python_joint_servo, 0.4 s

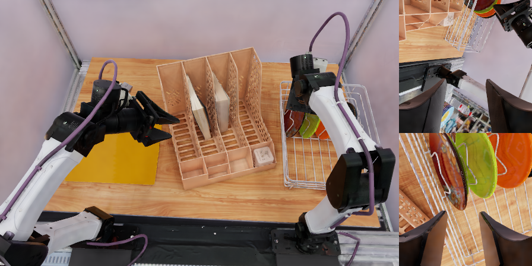R joints 9 91 83 -52 23 21, 369 -307 198, 51 -33 -79, -36 -92 15, 42. L joints -26 60 71 -48 23 -74, 214 92 321, 48 -67 -57, 35 -45 82, 45. Camera -189 -7 953, 52 3 -85, 3 -100 -2
right.servo_j([0.157, 1.587, 1.456, -0.908, 0.409, 0.368])
right.gripper.move(0.042)
left.servo_j([-0.459, 1.053, 1.234, -0.831, 0.393, -1.291])
left.gripper.move(0.045)

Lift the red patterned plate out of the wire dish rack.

right.servo_j([0.154, 1.613, 1.432, -0.906, 0.417, 0.359])
right.gripper.move(0.041)
